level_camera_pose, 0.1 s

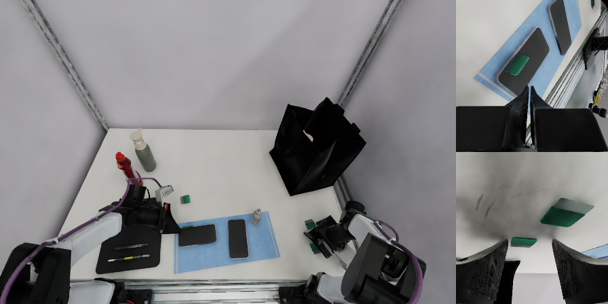R 349 829 275, -13 98 14, -84 -4 -54, 68. L -162 776 259, 80 58 16, 59 -71 -39, 0. Camera 842, 2 79 62, 100 -2 0
R587707319487598514416496446068 L460694315580558516559429461000

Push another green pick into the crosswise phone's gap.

R587708320488597519416500446068
